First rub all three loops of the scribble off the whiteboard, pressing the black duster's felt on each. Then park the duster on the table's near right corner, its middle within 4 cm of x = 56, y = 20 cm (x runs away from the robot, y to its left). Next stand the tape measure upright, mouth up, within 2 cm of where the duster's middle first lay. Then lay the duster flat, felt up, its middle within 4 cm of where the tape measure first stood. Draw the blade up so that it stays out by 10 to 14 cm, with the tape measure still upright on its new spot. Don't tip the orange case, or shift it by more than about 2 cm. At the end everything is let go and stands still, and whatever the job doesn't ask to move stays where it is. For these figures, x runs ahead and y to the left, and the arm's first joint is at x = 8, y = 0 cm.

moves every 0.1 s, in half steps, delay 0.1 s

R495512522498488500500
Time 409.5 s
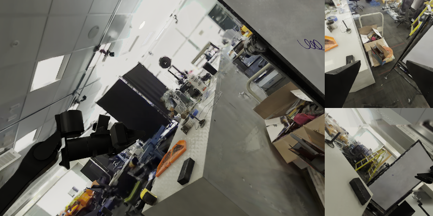C504 R460512388560564548563499423086

R488522546496478501500
R474540576493460504500
R462550593491450504500
R448558604493442504500
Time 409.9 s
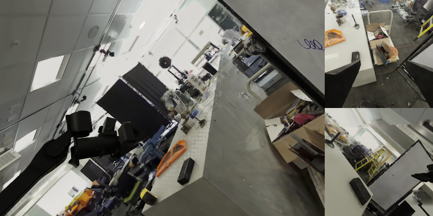C504 R457518398549567556577498436086

R442560604493440504500
R431560596495440503500
R424558589496440501500
R431552573498450500500
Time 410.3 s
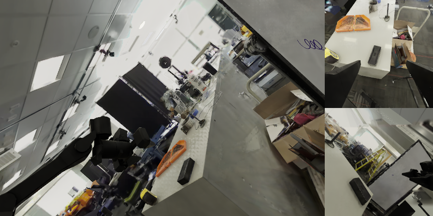C504 R444530418521571568596498473086

R438546559498458502500
R452534540500470502500
R463522529500476502500
R483512514500488500500
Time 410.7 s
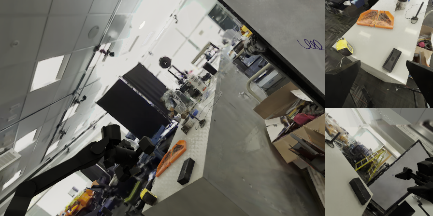C504 R432539429501571570600499500086

R495502505
hold
hold
hold
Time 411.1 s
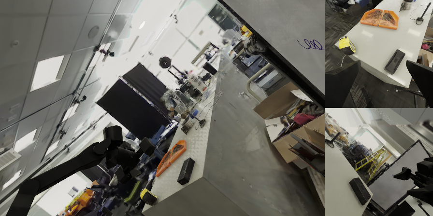C504 R431540430498571570600499504086

hold
R510518508497512503500
R517542512491524504500
R531576520485544507500
R538596524481558508500
R537598518485562505500
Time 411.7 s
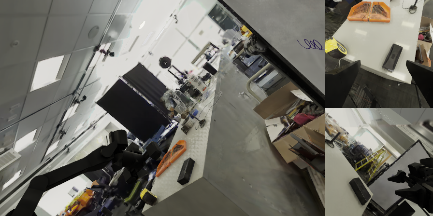C504 R435550433510576564598502482086

R532586513488558503500
R522564507494542501500
R515546503496530499500
R508522500500516498500
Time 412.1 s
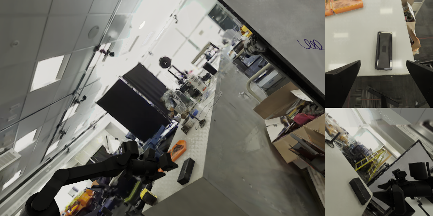C504 R441566435530581550586501449086

R500508500
hold
hold
hold
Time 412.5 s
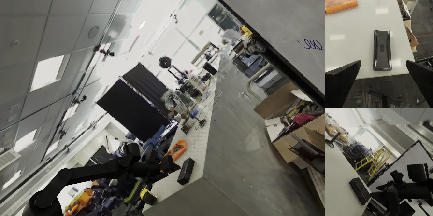C504 R441568435533581549583500444086

R509520512
R516542525498498500500
R519552529
R518548527
R515544521
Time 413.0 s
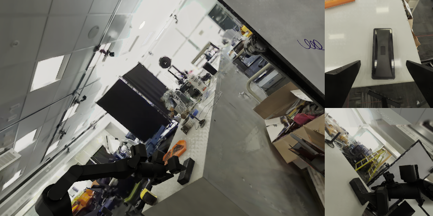C504 R444576439532581548584499445086

R510540516
R506522509500500500460
R503508503500500500460
R500498500500500502460
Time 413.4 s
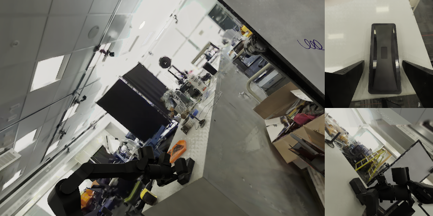C504 R446582442532581548584499445060

R500500500500500502460
R500500500500500500460
R500500500500500500460
R500502500500500500460
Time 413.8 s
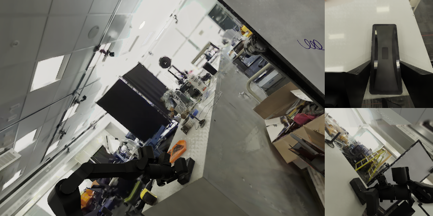C504 R446582442532581549584500445044

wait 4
R505476495
R512452491
R544434488505504495490
R573432486510508490490
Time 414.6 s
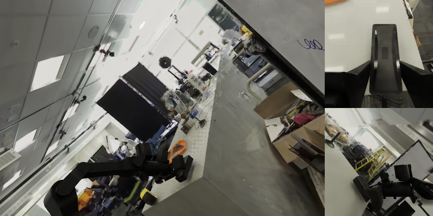C504 R448576441532581549583500445044

R607452484516514482490
R626472484522518479490
R634482476521518475490
R632484468519518475490
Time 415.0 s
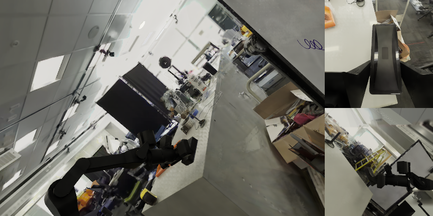C504 R469568438547570554577497437044

R628480457517520474490
R625480447516520472490
R619476436514520470490
R615476429512520471490
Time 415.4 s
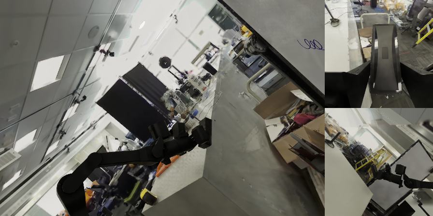C504 R495565428565553554567492426044

R607476418510522471490
R601472413509522469490
R593470405507522470490
R588472398507522470490
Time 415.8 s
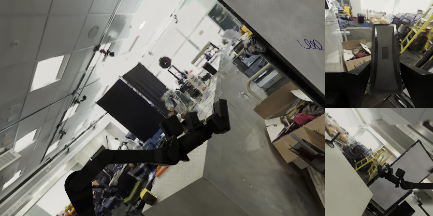C504 R516560412582534546553485417044

R578472390505524470490
R568470386503524469490
R558470384501524469490
R551470384502524471490
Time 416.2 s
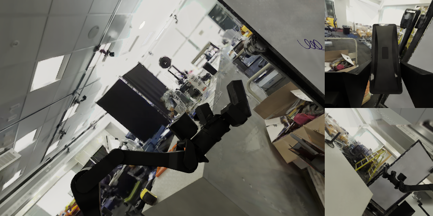C504 R532554390594514532535478409044

R535478402501518475490
R525480419499516480490
R516482435498512484490
R513486440497512486490
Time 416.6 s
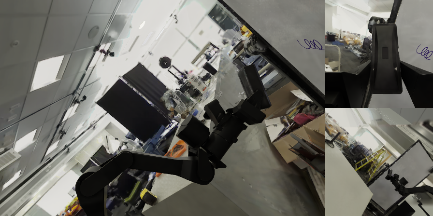C504 R539550371598498520519474405044

R508492463498508492490
R502498489
hold
hold
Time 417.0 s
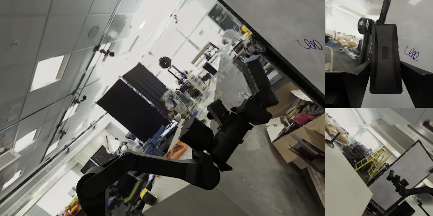C504 R540549365599494516513472405044

hold
hold
R524494497496500491490
R549488491494498481490
R572480482488500466490
